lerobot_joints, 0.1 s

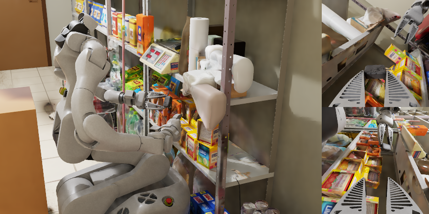R joints -108 -48 7 -112 -65 36 -18, 409 -106 218, 62 78 -11, 2 13 99, 58. L joints 98 56 10 -94 19 -50 15, 427 147 239, 67 -74 7, -42 -45 -79, 57. Camera -303 -1646 915, 35 87 -34, 93 -37 0
{"right_j1.pos": -107.7, "right_j2.pos": -47.6, "right_j3.pos": 7.1, "right_j4.pos": -112.1, "right_j5.pos": -64.9, "right_j6.pos": 36.0, "right_j7.pos": -18.0, "right_grip.pos": 48, "left_j1.pos": 98.3, "left_j2.pos": 55.9, "left_j3.pos": 9.7, "left_j4.pos": -93.7, "left_j5.pos": 19.4, "left_j6.pos": -50.3, "left_j7.pos": 14.7, "left_grip.pos": 48}

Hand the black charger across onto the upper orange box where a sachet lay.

{"right_j1.pos": -109.0, "right_j2.pos": -45.3, "right_j3.pos": 7.8, "right_j4.pos": -112.6, "right_j5.pos": -65.2, "right_j6.pos": 33.1, "right_j7.pos": -17.7, "right_grip.pos": 40, "left_j1.pos": 104.5, "left_j2.pos": 58.8, "left_j3.pos": 7.4, "left_j4.pos": -98.7, "left_j5.pos": 8.5, "left_j6.pos": -45.4, "left_j7.pos": 12.1, "left_grip.pos": 42}
